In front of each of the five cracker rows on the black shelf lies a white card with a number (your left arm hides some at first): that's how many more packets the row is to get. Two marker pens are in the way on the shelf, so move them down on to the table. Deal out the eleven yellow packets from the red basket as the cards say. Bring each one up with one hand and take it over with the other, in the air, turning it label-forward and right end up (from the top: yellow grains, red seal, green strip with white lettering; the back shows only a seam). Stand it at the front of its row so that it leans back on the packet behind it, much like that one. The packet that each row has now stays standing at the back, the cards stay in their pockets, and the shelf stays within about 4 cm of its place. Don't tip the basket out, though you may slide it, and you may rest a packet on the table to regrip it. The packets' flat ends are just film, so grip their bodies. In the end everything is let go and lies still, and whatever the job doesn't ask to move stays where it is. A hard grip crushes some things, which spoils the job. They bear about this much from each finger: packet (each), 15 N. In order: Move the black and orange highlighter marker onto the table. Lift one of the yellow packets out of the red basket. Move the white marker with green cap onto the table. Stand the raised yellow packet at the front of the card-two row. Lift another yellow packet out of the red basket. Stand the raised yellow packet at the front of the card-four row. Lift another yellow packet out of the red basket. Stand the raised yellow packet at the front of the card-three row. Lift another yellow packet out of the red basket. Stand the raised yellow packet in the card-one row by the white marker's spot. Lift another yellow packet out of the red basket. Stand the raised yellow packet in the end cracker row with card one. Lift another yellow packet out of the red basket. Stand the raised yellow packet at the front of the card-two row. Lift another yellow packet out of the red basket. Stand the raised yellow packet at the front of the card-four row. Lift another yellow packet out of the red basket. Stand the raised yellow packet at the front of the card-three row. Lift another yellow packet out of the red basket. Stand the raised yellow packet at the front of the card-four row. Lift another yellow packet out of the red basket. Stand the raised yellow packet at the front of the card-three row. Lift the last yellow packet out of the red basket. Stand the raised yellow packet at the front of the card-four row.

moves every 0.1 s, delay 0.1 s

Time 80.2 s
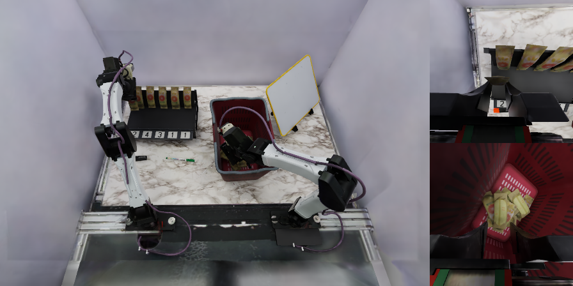C560 R525713361476579557578481559052 L401699428496581558600503502031

R499494507503500502500 L517506493495504496500
R499494507503500502500 L518508492494504496500
R499494507503500502500 L517508492494504496500
R499494507503500502500 L517508492494504496500
R499494506 L514507493495503496500
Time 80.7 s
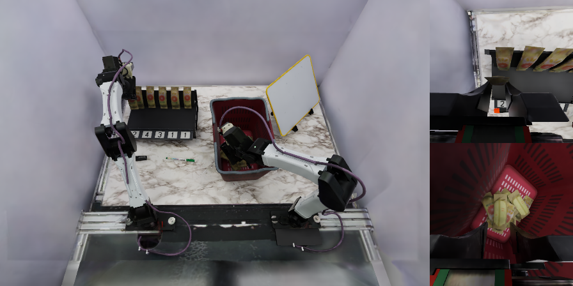C560 R525713362476578558578481559052 L401698428497582558600503501031

R499495504 L512505496497503497500
R500496502 L510503498498502498500
R500497501 L507500500
R500497500 L504500501
R500498500
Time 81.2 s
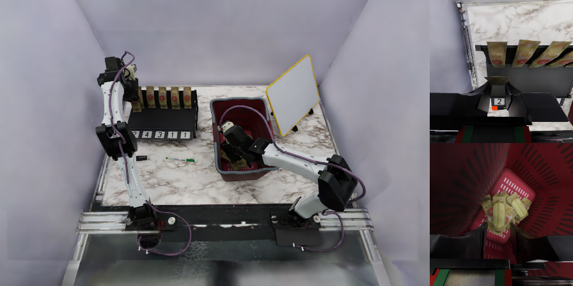C560 R525712363475577559578480559052 L405700426501584554600500499031

R500498499 L498500501
R500498499 L498500501
R500498499 L498500501
R501498499 L498499501
L498499501
L498499501
L498500500
